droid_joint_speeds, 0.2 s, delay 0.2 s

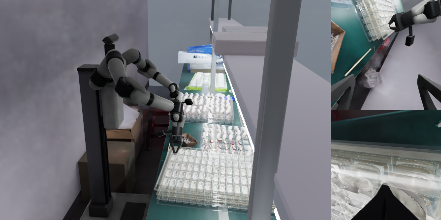R joints -51 54 -65 -90 -53 -49 -74, 393 -304 92, -4 -39 -92, 11 91 -40, 0. L joints -26 64 -47 -108 90 37 -40, 369 61 169, 6 -97 -25, -37 -25 89, 81. Camera 496 -1753 859, -10 93 -34, 99 11 0

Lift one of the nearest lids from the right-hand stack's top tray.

[-0.07, 0.10, -0.03, -0.09, 0.28, 0.23, -0.10, 1.00, 0.14, -0.07, -0.01, 0.01, 0.28, -0.17, 0.07, 0.11]
